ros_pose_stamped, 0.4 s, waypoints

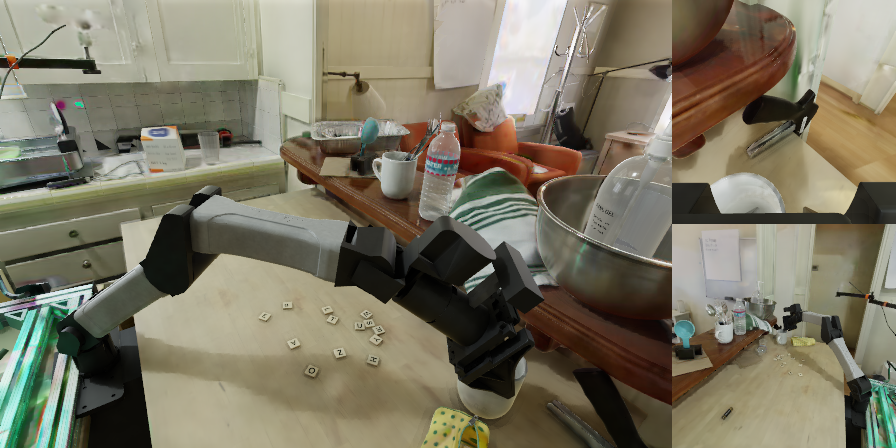R 485 -454 100, 63 -59 -51, -68 -73 0, 38. Camera 125 -590 488, 48 74 -47, 85 -53 3
pose: {position: {x: 0.4845, y: -0.4539, z: 0.0998}, orientation: {x: 0.808, y: -0.321, z: 0.459, w: 0.180}}
gripper: {position: 0.0381}

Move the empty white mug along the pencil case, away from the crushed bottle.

pose: {position: {x: 0.4937, y: -0.4616, z: 0.0881}, orientation: {x: 0.804, y: -0.315, z: 0.470, w: 0.183}}
gripper: {position: 0.0379}
